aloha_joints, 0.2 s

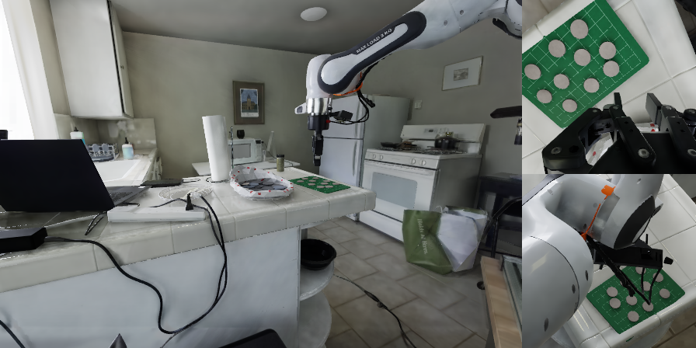R joints -32 12 32 -107 -9 117 -30, 605 -29 107, 0 -1 -100, -53 85 -1, 36. Camera 230 694 237, 65 -73 -21, -75 -67 -2
[-0.564, 0.202, 0.562, -1.861, -0.149, 2.040, -0.515, 0.41]

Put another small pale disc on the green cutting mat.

[-0.567, 0.210, 0.564, -1.849, -0.140, 2.033, -0.519, 0.41]
